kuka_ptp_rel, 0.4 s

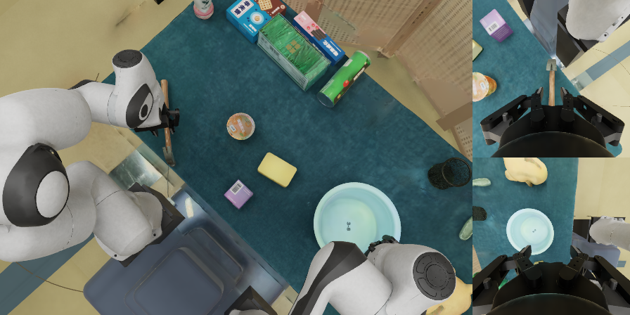R joints -1 -40 0 -153 0 112 44, 331 -256 317, -2 1 -100, -100 0 2, 85. L joints 0 -17 37 -169 5 141 113, 234 373 99, -13 -25 -96, -80 60 -5, 40. Camera 174 -7 1238, 14 14 -98, 71 -71 0

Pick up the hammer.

L: PTP_REL {A1 -4.43, A2 6.01, A3 1.30, A4 -0.59, A5 -8.73, A6 5.33, A7 6.09}
L: GRIP(39.8)
